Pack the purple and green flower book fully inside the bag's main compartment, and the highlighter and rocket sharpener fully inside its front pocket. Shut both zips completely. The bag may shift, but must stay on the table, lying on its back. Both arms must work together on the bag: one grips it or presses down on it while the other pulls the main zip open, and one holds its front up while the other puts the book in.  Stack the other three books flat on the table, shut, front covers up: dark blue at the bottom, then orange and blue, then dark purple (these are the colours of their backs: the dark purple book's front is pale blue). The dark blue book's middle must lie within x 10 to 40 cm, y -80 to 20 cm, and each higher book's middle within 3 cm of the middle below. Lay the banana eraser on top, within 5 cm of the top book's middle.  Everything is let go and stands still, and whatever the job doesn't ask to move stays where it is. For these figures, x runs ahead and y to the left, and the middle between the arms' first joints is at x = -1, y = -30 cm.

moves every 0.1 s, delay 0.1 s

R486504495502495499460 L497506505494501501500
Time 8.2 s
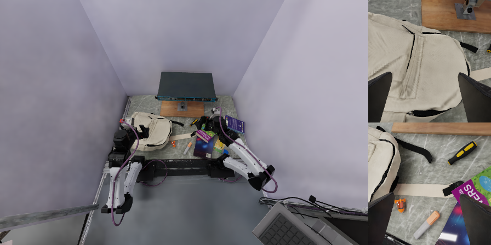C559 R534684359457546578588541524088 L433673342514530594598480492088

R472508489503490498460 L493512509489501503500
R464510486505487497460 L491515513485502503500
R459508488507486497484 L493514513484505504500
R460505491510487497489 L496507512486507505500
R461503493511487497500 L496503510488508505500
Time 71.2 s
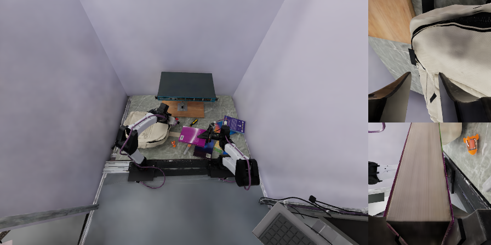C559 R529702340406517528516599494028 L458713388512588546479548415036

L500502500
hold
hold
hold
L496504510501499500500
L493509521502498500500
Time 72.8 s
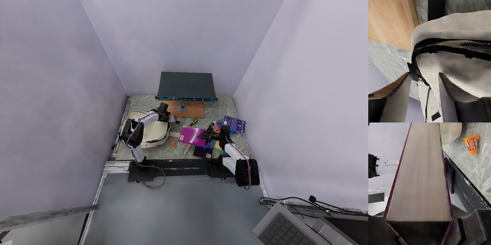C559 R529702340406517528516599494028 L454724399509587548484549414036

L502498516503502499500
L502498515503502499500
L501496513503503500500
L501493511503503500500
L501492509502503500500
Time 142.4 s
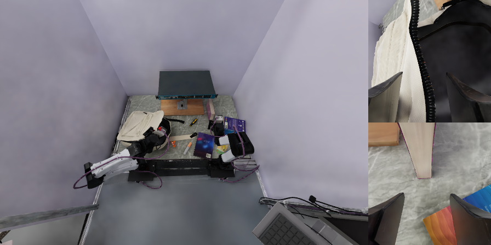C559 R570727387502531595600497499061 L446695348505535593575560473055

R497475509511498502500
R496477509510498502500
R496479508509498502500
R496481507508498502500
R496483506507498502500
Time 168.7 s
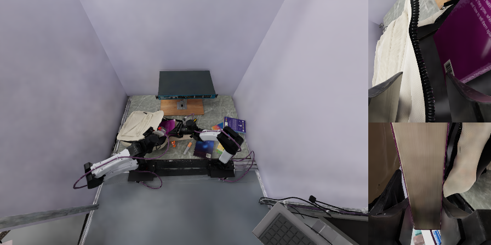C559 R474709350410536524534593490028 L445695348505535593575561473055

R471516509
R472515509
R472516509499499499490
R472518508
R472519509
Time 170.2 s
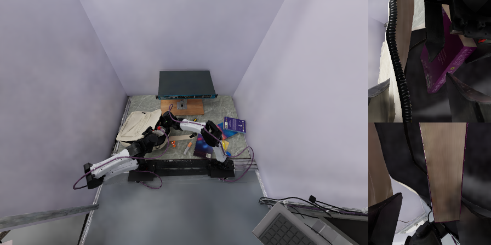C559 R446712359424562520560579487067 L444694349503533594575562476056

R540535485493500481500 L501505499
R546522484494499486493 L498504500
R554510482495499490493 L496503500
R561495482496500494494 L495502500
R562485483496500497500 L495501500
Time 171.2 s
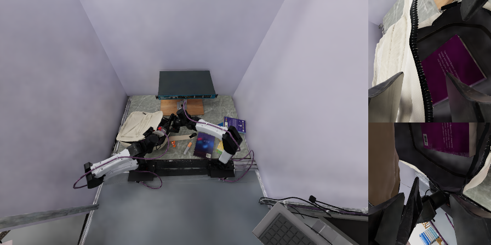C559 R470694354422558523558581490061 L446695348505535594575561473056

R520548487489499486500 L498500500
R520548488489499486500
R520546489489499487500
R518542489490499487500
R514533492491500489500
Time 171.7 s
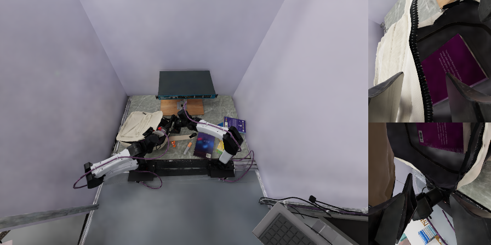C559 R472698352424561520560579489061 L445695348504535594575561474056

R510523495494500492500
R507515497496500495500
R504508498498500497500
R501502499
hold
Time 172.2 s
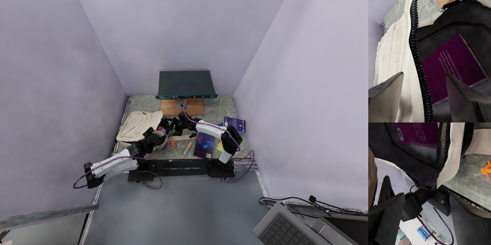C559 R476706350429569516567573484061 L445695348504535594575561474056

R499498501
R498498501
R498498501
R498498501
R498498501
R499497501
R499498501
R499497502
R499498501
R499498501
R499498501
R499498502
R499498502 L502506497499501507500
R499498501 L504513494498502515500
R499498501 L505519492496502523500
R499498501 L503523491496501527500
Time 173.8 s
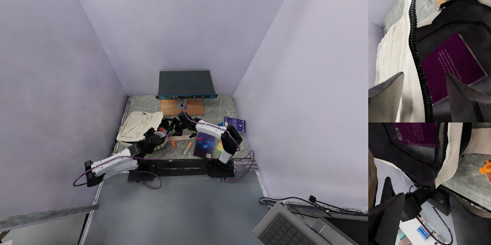C559 R476706350429569516567572484061 L447697347504536593570566471056

R499498501 L498523491497499528500
R499498501 L496519491499498527500
L494518491501498526500
L493518491502498526500
R503499506506496499476 L492517491503499526500
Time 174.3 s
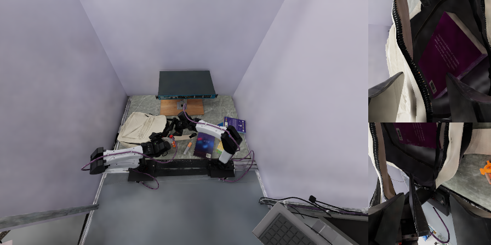C559 R476706350429569516567573484061 L450707344495543590540584462056

R507499511513491497476 L490517491504499526500
R510500516519487496483 L488514486505501524500
R512500519522485495500 L486513481504503522500
R514502519523484494500 L484505473503505514500
R514503518524483493500 L480497469501505508500
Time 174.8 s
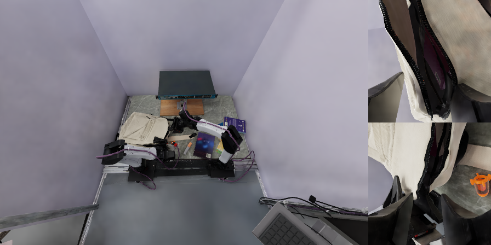C559 R478705354429568519569572503037 L451716338487542590510591460056

R513503518525483493500 L476485471499502500485
R513503518525483493500 L473478475495499495485
R512502519525483493500 L471469487492492489489
R511501520525482494500 L473463496490488483500
R509500521526482494500 L473465504489485483540
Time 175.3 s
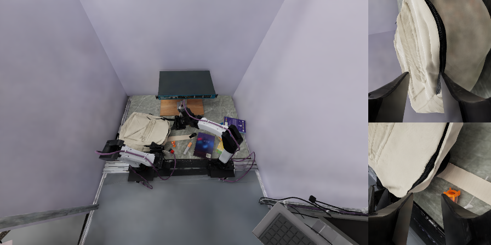C559 R483707360430567524571562535037 L447712328496546589514588455041

R506499522526482494500 L473471508489485486540
R502500522526482494500 L475479510488487489536
R500500522526482494500 L479484511487489490509
R498500523526482495500 L484489513487490488505
R496500524526483495500 L490492515487492486500
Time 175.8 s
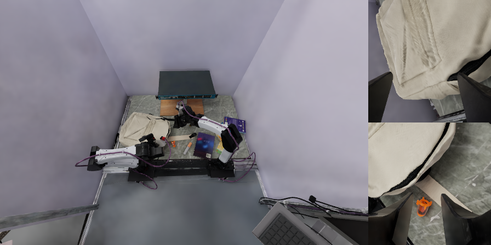C559 R485708367429565528564543564037 L436702332489558580549573453087

R492499526526483495500 L494493516487493484500
R488499526526483495500 L499494518487495482500
R483499528526483495500 L502492519488496480500
R480499528526483495500 L504491521489496478500
R476500527526483495500 L505492522490497478500
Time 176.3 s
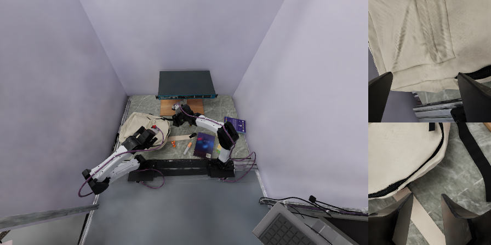C559 R482709375427561531551519584037 L427701337485572568573554458087

R475500527526483495500 L505493525490496478500
R472501526526483495500 L504494527490496478500
R468501525526482495500 L502493529490495477500
R464507521521485496500 L500494531490493478500
R462513519516489498500 L498495533490492479500
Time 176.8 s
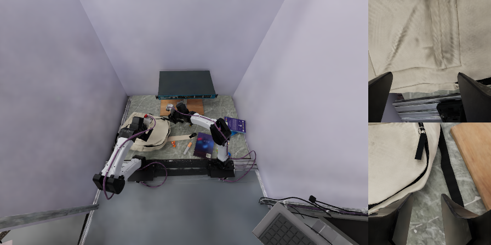C559 R473712386425557533534491594037 L422700345491585552590530467087

R472511511510493499500 L496497535488492482500
R483505505506496500500 L493500535486491483500
R492497501503498500500 L490503535484490486500
R493490501503499502500 L488505534482489488500
R493490500503499502500 L494503522487493491500
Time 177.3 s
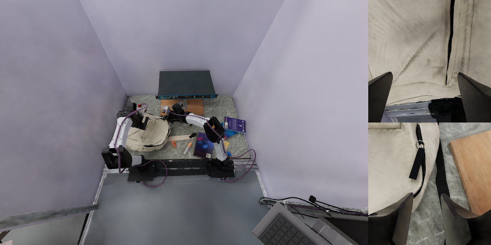C559 R467717390424556533527482594037 L416702359499594534597508479087

R495493498 L496507516488493492500
R495495498 L497509510489493492500
R496495498 L495508513490492493500
R498496499 L497508511492493494500
R499497500 L501509503495495495500
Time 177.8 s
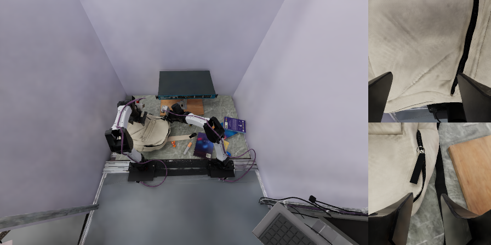C559 R465716390424555533527480594037 L412707368502598519599501486087

R500497501 L504507499498496495500
R500497500 L504507499499497496500
R500498500 L504510499499497496500
R500498500 L504513499499498496500
R500498500 L504514499499498496500
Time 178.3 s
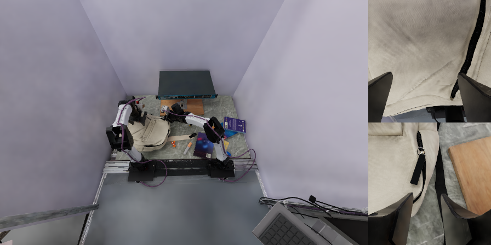C559 R465716390423555533527480594037 L411709369502599517599500488087

R500498500 L504514500499498496500
R500498500 L504514500499498496500
R500498500 L504512500499498496500
R500498500 L504510499499498496500
R500498500 L504507499499498496500
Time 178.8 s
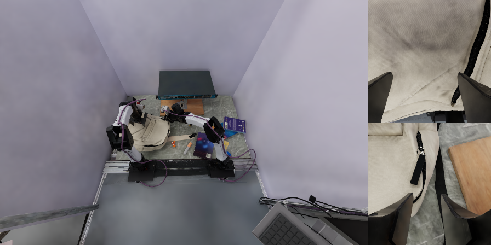C559 R465716390423555533527480594037 L411713369502599517599500488087

L504506499499498496500
L504505498498498496500
L504505498498498496500
L503505497498498496500
L502503497499499497500
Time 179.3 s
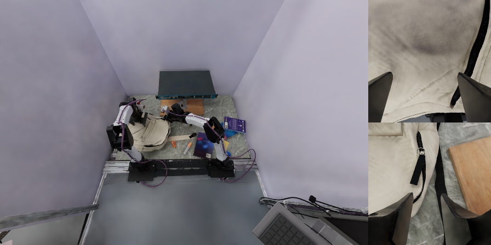C559 R465716390423555533527480594037 L412713370503599516599499489087

L502502498
L502500499
hold
hold
hold
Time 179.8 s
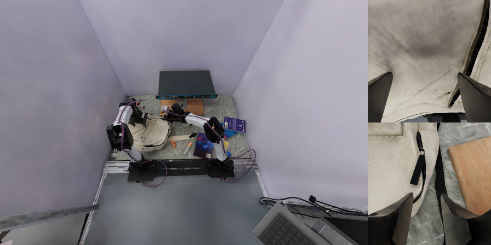C559 R465716390423555533527480594037 L412714369506599515599496490087

hold
hold
R493502497500500500495
R486506493500500500495
R480511492
R478517491
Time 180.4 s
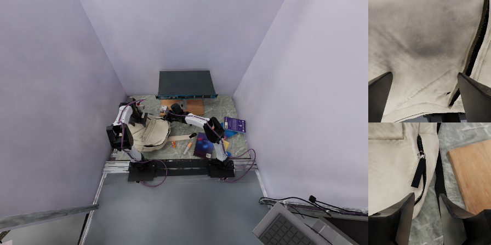C559 R463714389423554534526479594033 L412714369506599515599496490087

R484521495
R488529502496502498500
R492533506495502497500
R492533508495502497500
R495530505496502497500
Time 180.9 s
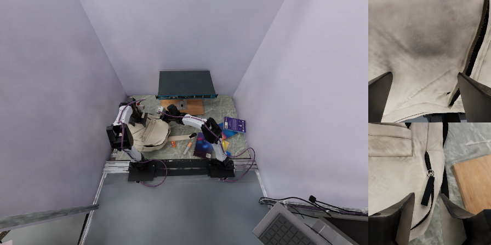C559 R456714388421551534525477594033 L412714369506599515599496490087

R496529503496502497500
R496528503496501497500
R493528504496501497500
R493530504495501497500
R494531502495501497500
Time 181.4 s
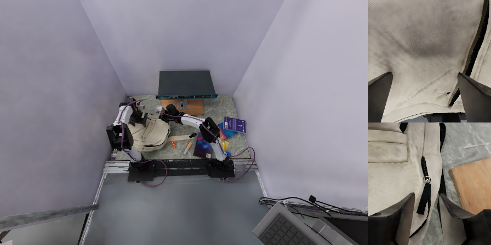C559 R454715391421551535526477594033 L412714369506599515599496490087

R497531499495501496500
R499530498495501496500
R500528497495501496500
R501527497495501496500
R501528498495501496467
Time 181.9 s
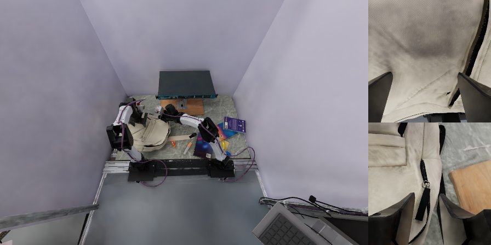C559 R453716391421551535526477594033 L412714369506599515599496490087

R501528498495501496467
R501526497495501496480
R502519497496501497500
R502509498
R502505498
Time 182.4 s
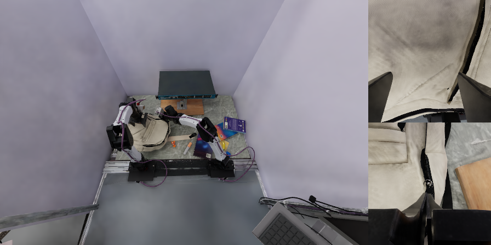C559 R452722391423554534526479594000 L412714369506599516599496490087

R502504499
R502504499
R502504499
R502504499
R502504499
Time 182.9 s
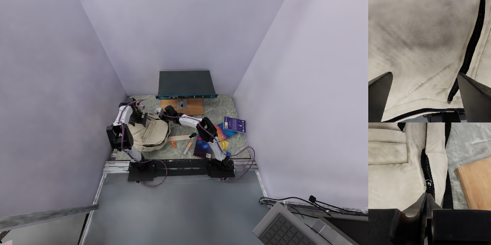C559 R452722391423554534527479594000 L412714369505599516599496490087

R502504499
R502504499
R502503499
R501502500
R501502500
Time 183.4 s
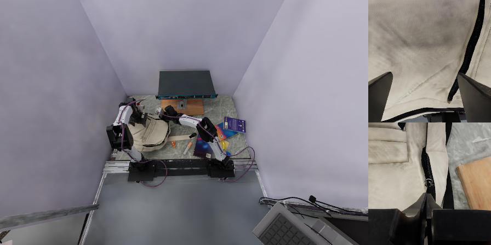C559 R453722391423554534527480594000 L412714369505599516599496490087

R501502500
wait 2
R502501500495503502526
R504500500489507505526
R504500500490507505522
R502498501493505504500
R501500501496502503500
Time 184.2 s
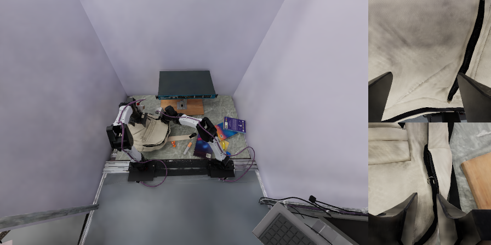C559 R453723390424556533531487594025 L412714369505599516599496490087

R501503502498501502500
R501503502
R501503502
R501501502
R501502502500500502475
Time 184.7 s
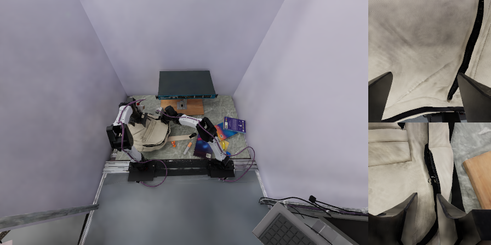C559 R453723389424556533533489594025 L412714369505599516599496490087

R501502502500500502475
R501503501500500502484
R501505500500499501495
R501505500500499501494
R501505500500499501494
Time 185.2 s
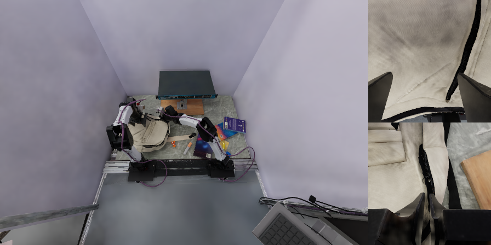C559 R453723390424555534534489594007 L412714369505599516599496490087

R501505499
R501505499
R501505499
R501505499
R501505499
R501505499
R501505499
R501505498
R500503499500499500514
R500500499500499501510
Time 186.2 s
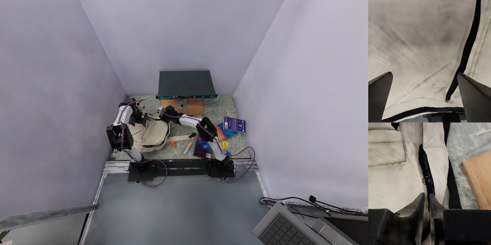C559 R453723390423555534534490594007 L412714369505599516599496490087

R500498499500499501509
R500495500
R500495500
R500495500
R500488500
R501482499
R507479498503498499510
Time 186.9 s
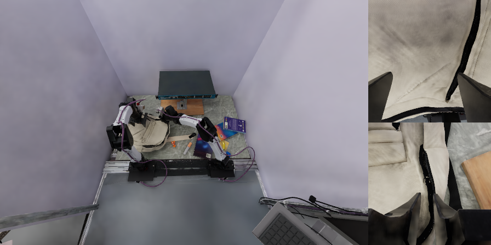C559 R453723390423555533533490594017 L412714369505599516599496490087

R513475496506496498510
R515474496507496498507
R517473496508496498500
R516471498508496499500
R514469500509496500500
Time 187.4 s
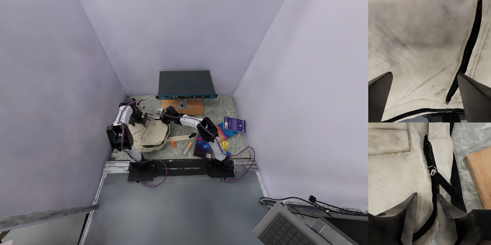C559 R456724388424557531530488595026 L412714369505599516599496490087

R514468500509496501500
R511469500508496501500
R507469501507497502500
R504469502507498503500
R503469502506498503500
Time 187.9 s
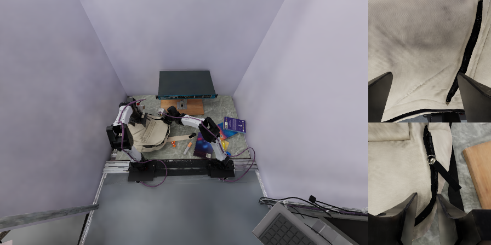C559 R459724387425559531527484595026 L412714369505599516599496490087

R503469502506498503500
R503469502506498503500
R502470502505499504500
R501475503504499504500
R499484502503500503500
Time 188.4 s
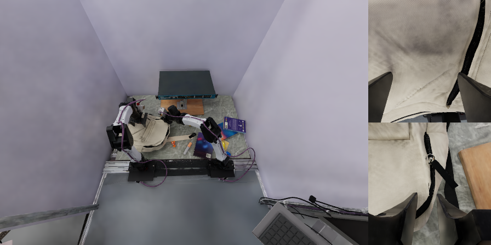C559 R460719388424557532526481595026 L412714369505599516599496490087

R498495501
R497502500
R497503500
R498504500
R498503500
R498503501
R499503501
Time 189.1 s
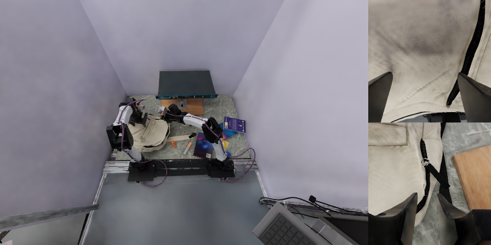C559 R460715388423555533526480594026 L412714369505599516599496490087

R499503501
R500504501
R500504500
R500505500
R500505500
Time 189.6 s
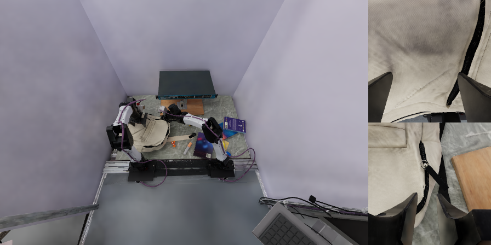C559 R460715389423554533526480594026 L412714369505599516599496490087

R501505500
R501505501
R501505500
R500504500
R500504500
R504508506498497503510
R507512512498494506510
R505510509498494506508
R507508512498493508500
R503504508499491509500
R501502506499490509500
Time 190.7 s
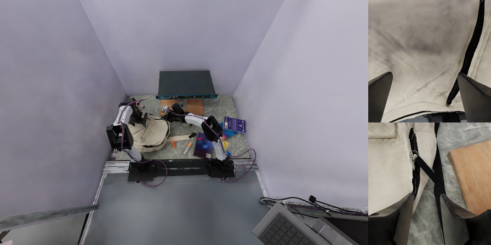C559 R463720393420552530525484595035 L412714369505599516599496490087

R497501501500491507500
R498500501500492506500
R499499501500492506500
R500500502500492506500
R502502504500493506500
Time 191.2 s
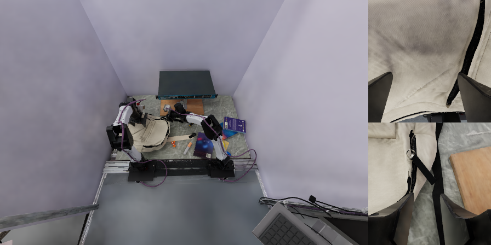C559 R464721395414546524520488597035 L412714369505599516599496490087

R503504504500493506500
R501502502500493505500
R499500499500494504500
R498497497501495502500
R497495496501496502500
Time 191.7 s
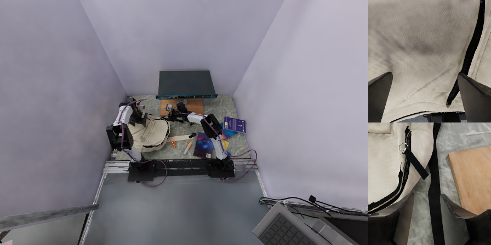C559 R465723397412542520518490598035 L412714369505599516599496490087

R497495497501496502500
R497496497501497501500
R498496498501497501500
R499497499
R499497500
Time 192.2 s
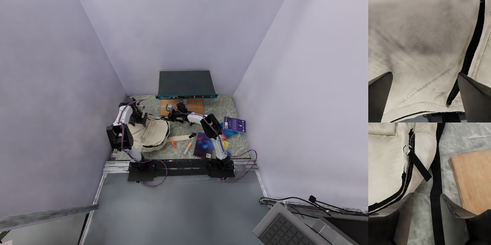C559 R465723396410541518515490598035 L412714369505599516599496490087

R500498500
R500498501
R500498501
R500498501
R500498501
R500498501
R500498501
R500498501
R500498501
hold
R500498501
R500498501
hold
R500498501
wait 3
R494499502
R489500503
R484501504
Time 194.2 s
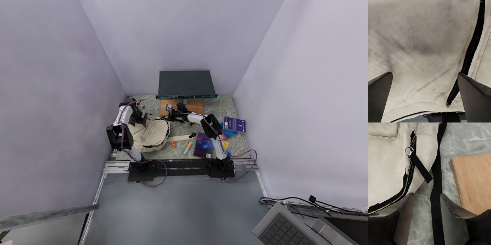C559 R464721396410540517514489598035 L412714369505599516599496490087

R483509503
R482517500497501497500
R480519496496501497500
R484517494496500497500
R490514493496500498500
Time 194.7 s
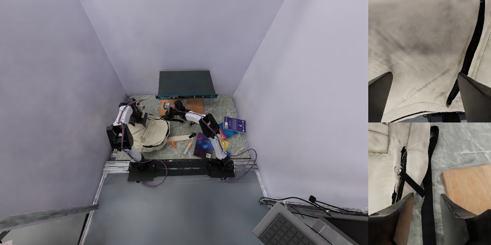C559 R458720400409538519515486598035 L412714369505599516599496490087

R495512494496501498500
R497512495497501498500
R497511493497501498486
R496510491497501498486
R496509489497501498484
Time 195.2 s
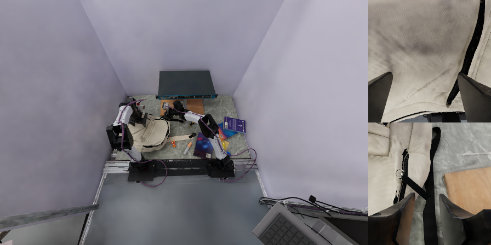C559 R457720400410539519515487598028 L412714369505599516599496490087

R496508487497500498493
R496506485497500499491
R496505484497500499495
R497502483497501499493
R495499480498500499494
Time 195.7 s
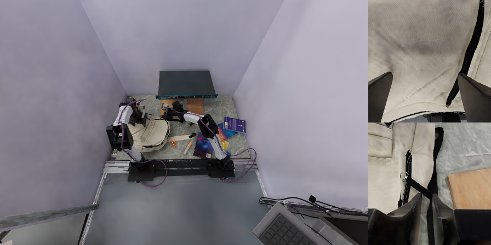C559 R456721398410540519515488598014 L412714369505599516599496490087

R494495478498499499487
R493489478499499500490
R494488479
R497487483
R501486490
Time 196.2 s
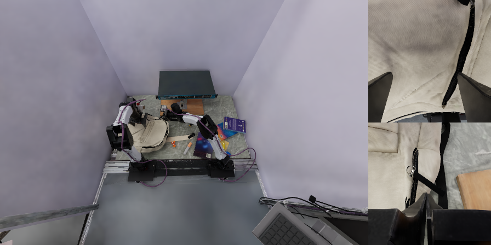C559 R454723394411542518515489598000 L412714369505599516599496490087

R503486494
R503487494
R503486494
R502487495
R500490496
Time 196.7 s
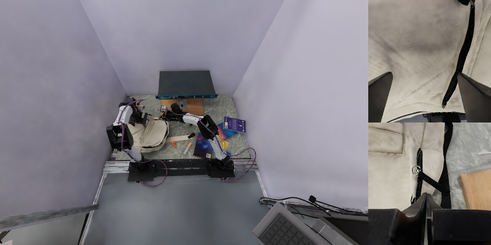C559 R454721393411542518515489598000 L412714369505599516599496490087

R499497497
R499505497
R499507498
R500506499
R500505501
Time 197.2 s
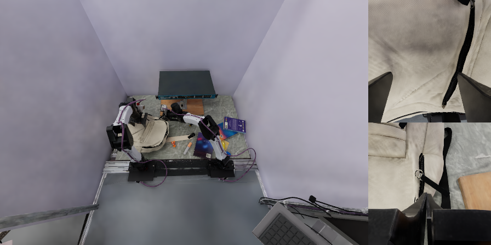C559 R454718392410541519515489598000 L412714369505599516599496490087

R500504501
R500504501
R500504501
R500504501
R500503501
R500504501
R500503501
R500503501
R500503501
R500503501
R500503501
R500503501
R500503501
R500503501
R500503500
R500501500
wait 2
